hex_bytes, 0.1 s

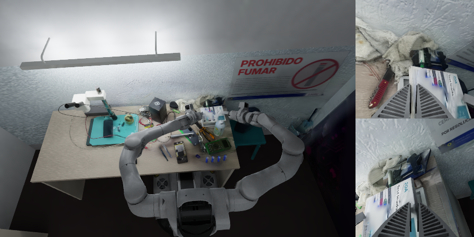R 320 1278 843, -40 70 59, 85 52 -5, 13. L 143 1278 845, 42 67 62, 85 -52 -1, 9. Camera 1367, -2 85 53, 100 2 0

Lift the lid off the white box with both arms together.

7FC80D7F9800800800E947F7805807800800800F28
